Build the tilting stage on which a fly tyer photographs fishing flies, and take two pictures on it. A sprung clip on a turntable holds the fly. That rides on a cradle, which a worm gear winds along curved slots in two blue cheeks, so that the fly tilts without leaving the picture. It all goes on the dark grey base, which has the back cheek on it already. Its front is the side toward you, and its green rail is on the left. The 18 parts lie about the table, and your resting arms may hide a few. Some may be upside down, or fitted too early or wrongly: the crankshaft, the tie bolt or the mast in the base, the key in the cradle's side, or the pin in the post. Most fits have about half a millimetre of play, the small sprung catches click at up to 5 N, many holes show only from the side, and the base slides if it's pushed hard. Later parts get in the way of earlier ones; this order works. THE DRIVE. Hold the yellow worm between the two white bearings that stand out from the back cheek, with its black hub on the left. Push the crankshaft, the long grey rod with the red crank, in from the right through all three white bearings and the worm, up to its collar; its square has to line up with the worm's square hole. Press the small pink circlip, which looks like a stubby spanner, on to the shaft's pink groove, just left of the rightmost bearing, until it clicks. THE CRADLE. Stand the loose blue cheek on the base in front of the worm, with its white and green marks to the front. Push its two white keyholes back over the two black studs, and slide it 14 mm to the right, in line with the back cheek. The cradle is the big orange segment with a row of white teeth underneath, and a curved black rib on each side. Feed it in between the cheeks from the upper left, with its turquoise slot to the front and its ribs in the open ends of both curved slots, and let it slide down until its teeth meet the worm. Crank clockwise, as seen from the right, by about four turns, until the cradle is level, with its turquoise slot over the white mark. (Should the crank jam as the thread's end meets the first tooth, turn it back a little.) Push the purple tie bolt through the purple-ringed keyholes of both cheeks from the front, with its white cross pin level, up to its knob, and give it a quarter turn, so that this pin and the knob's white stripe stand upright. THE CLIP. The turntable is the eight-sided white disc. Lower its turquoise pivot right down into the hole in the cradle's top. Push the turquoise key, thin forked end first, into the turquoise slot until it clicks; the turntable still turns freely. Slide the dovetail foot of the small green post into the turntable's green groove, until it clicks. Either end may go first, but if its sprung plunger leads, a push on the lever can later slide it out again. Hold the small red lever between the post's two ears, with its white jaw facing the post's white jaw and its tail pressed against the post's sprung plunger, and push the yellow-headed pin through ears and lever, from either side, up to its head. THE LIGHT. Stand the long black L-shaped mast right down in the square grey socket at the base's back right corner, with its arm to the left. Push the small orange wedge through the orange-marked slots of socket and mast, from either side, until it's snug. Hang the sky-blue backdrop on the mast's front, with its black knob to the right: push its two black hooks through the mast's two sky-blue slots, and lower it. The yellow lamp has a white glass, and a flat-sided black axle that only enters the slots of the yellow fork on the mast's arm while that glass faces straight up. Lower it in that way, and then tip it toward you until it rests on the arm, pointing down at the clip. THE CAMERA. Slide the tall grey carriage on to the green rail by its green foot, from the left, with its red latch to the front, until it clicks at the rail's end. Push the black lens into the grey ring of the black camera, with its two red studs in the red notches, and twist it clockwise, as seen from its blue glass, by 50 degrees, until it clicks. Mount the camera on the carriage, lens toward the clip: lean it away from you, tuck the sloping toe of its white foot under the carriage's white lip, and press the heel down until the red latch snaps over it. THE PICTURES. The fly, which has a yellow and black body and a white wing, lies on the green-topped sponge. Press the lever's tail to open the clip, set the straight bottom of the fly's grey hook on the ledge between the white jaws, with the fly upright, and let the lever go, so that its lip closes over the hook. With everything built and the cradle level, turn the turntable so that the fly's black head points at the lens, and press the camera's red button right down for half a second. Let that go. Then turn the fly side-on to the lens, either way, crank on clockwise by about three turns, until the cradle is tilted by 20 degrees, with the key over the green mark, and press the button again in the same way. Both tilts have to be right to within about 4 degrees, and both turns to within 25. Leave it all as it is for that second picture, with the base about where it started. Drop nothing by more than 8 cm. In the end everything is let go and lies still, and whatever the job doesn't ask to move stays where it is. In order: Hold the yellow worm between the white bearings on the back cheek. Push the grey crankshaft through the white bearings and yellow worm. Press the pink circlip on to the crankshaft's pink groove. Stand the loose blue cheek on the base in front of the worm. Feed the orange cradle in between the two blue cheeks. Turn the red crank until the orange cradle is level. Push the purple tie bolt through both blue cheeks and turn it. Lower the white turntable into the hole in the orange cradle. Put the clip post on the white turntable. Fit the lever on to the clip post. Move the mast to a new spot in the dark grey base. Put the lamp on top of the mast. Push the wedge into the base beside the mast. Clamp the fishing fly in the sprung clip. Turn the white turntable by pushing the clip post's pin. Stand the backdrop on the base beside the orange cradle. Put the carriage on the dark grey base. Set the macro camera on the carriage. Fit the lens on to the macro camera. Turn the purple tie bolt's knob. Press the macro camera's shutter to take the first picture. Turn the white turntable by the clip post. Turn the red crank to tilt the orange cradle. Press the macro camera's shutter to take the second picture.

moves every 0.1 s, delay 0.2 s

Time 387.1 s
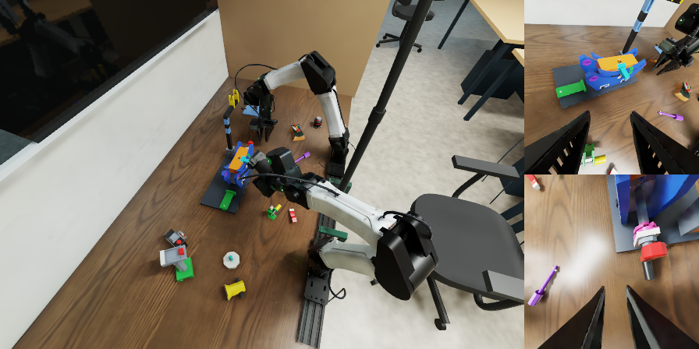C551 R507681439496588453411518542028 L498651366453565560564479573052

R527507488512506483505 L486479459492488503500
R527506488512506484500 L486481460492488503500
R527505488513506485500 L486480460492489503500
R528505488513507485500 L487481457491489501500
R528505488513507485500 L488482458491489501500
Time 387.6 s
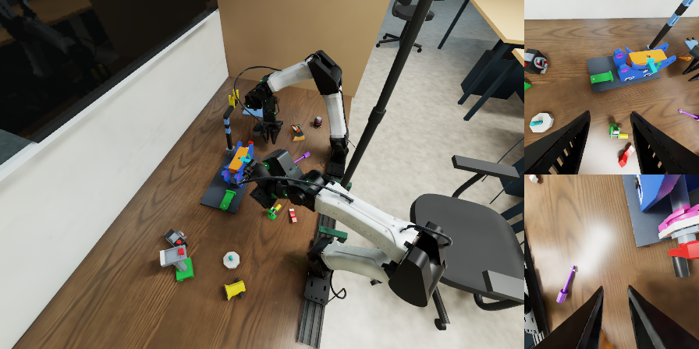C551 R515680435507593464417526550032 L495647350447573542552489585052

R528505489514507486500 L489481458491490501500
R528504489515507487500 L490482457491491500500
R529503489515507487500 L489482456491491499500
R531503489517508488500 L490484457491493499500
R533503489519509489500 L491487458491494497500
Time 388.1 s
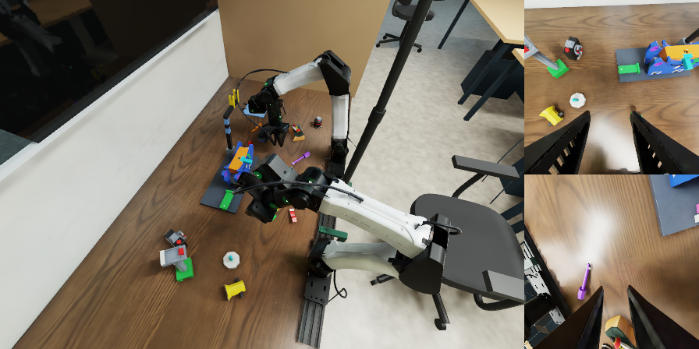C551 R523678430517596478424527559032 L492642331446581523538499593052

R528503491517508490500 L493490467493497498500
R529503492519509491500 L494490474496499499500
R532505491522510492500 L496491478497499498500
R536508491524511493500 L497492486
R534510494525512495500 L497494495
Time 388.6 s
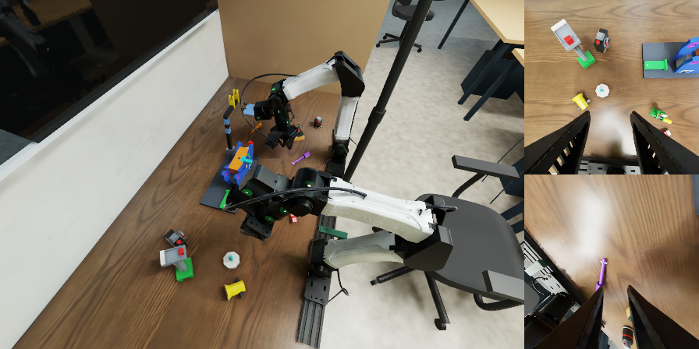C551 R534676424523597496431520570032 L490639317449585509529507595052

R524510500520511496500 L499496499
R518515505517509498500 L500496499
R514518507515507499500 L500496499
R514519506514505499500 L500496499
R510516505512504499500 L499496500
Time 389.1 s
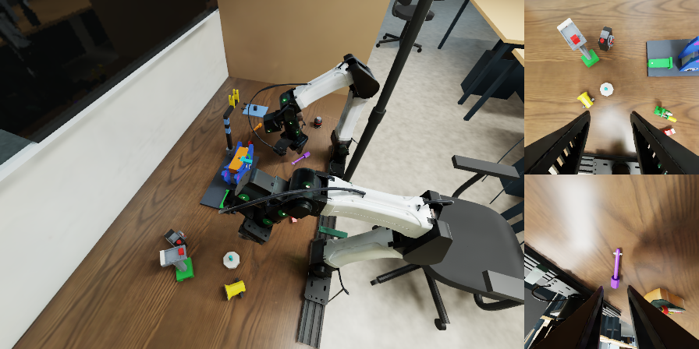C551 R543679421527596512439507579032 L489639315449586508530508595052

R508514506509503499500 L499498500
R507514506507502499500
R507514506506501498500
R507514506505500498500
R507514506505500498500
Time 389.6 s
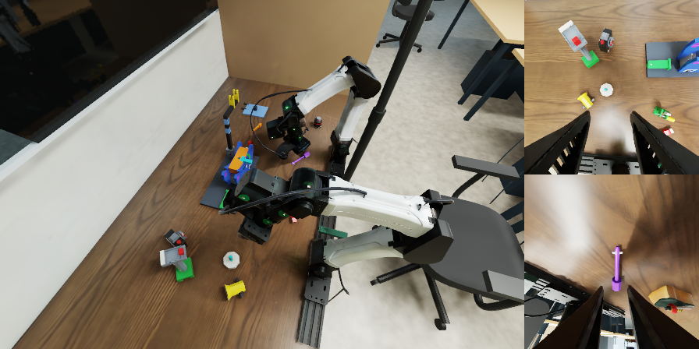C551 R545683422526595518443501582032 L489638315449585509530507595052

R508513505505500497500
R507510505505500497500
R506509505504500497500
R505508504504500497500
R506508504504499497500
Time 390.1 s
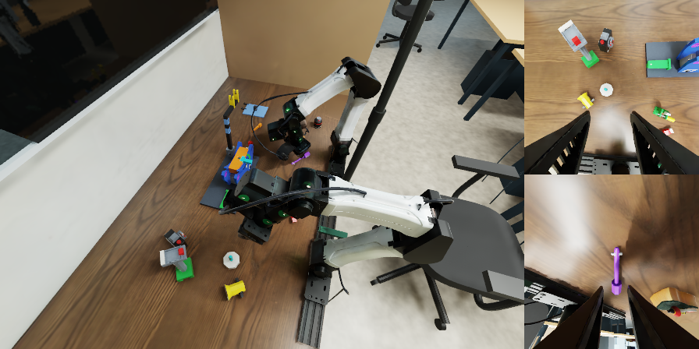C551 R545684422526595518443500582032 L489638315449585509530507595052

R505508504504499497500
R505508504504500497500
R505507503503500497500
R504505502502500498500
R502503501
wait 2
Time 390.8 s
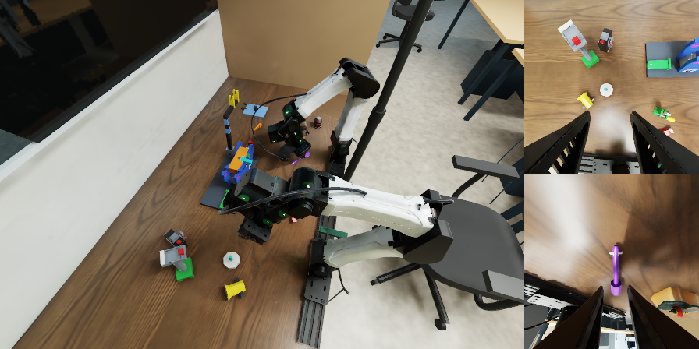C551 R546686424528594521443498582032 L489638315449585509530507595052

hold
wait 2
R501505501500500500506
R501511502500500500506
R503514503
R504514504
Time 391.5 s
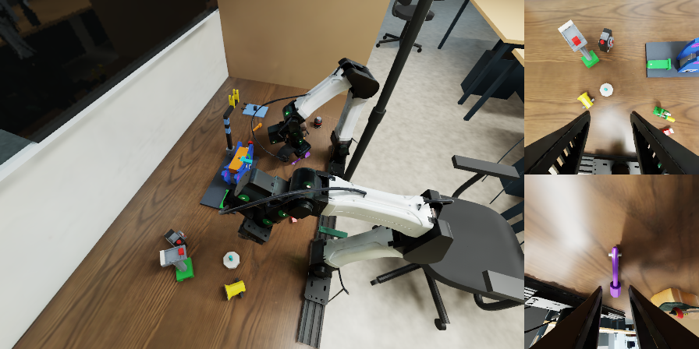C551 R546688424527594521443498582037 L489638315449585509530507595052

R504511505
R504509505
R503507504
R503507504
R502504504
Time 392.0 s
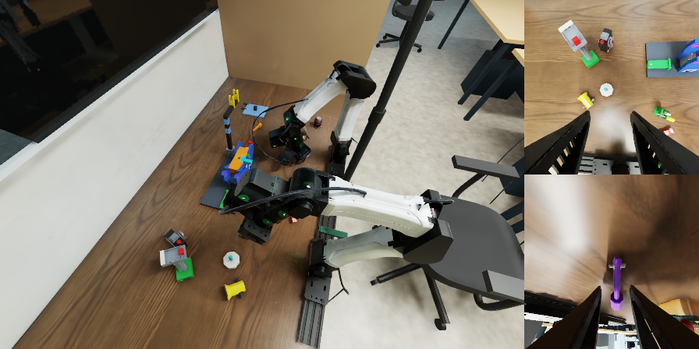C551 R548693424527594522443497582037 L489638315449585509530507595052

R501502504
R501501504
R501501504
R501501504
R502501504500499499478
R501501504500499499478
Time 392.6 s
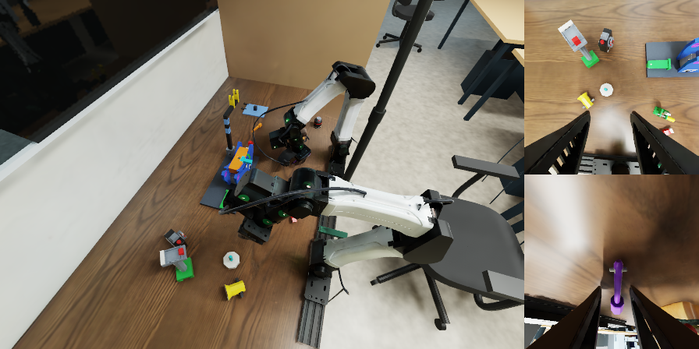C551 R548694424527594522442497582037 L489638315449585509530507595052

R500501505500500500489
R499501505
R499501505
R499501505
R499501505501500500484
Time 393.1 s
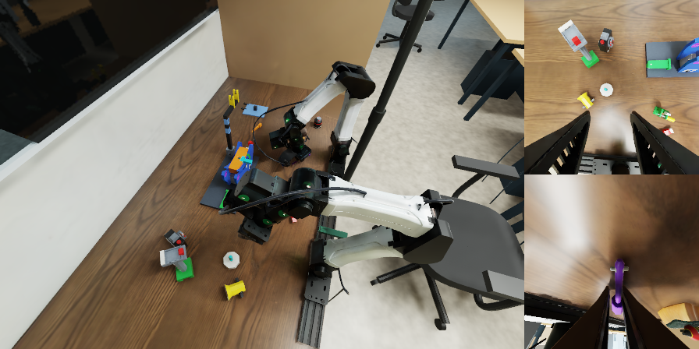C551 R548694424528594521442499581016 L489638315449585509530507595052

R499501505501500500484
R499501506502500501493
R499501506502501501494
R499501506502501501494
R499493506
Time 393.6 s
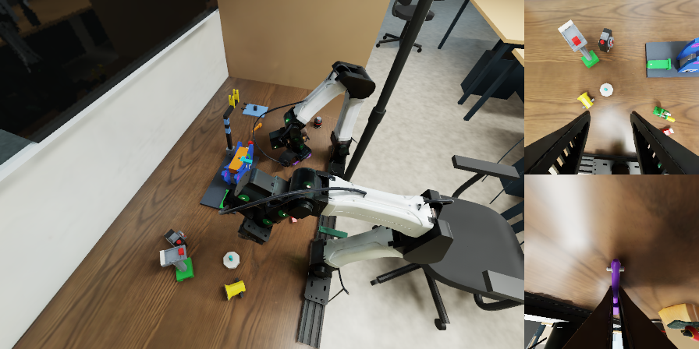C551 R548694423528594520442500581007 L489638315449585509530507595052

R499486506
R498477504
R495469501
R489469499499500505494
R488473499499500506494
R491481499499500504494
